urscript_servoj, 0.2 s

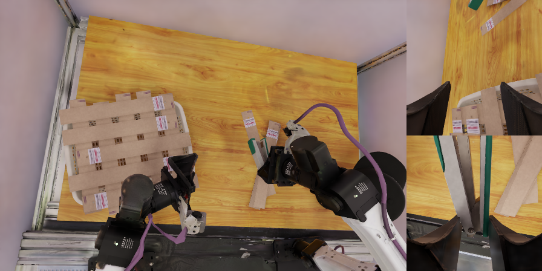R joints 31 94 91 -67 -1 35, 283 -111 193, 27 18 -94, -4 -98 -20, 30. L joints -16 66 47 -11 50 74, 300 109 230, 33 -89 -32, -69 0 -72, 58. Camera 302 198 827, 13 -19 -97, -2 -98 19
servoj([0.5401, 1.6461, 1.5873, -1.1750, -0.0238, 0.6095]) # right
rq_move(165) # right
servoj([-0.2736, 1.1500, 0.8130, -0.1881, 0.8719, 1.2948]) # left
rq_move(82) # left

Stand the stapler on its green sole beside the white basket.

servoj([0.5939, 1.6632, 1.6919, -1.2182, -0.1228, 0.5238]) # right
rq_move(184) # right
servoj([-0.2818, 1.2194, 0.8273, -0.1642, 1.0134, 1.4679]) # left
rq_move(81) # left
